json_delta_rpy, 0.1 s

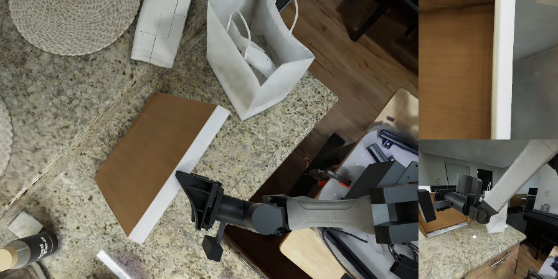R 483 324 340, 91 38 19, -20 0 98, 43. Camera 422 309 1066, 8 -11 -99, -78 -63 0

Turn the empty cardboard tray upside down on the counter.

{"arm": {"position": {"x": -8.2, "y": -0.3, "z": -6.1}, "rotation": {"roll": -0.4, "pitch": 1.2, "yaw": -0.1}, "grip": 0.68}}
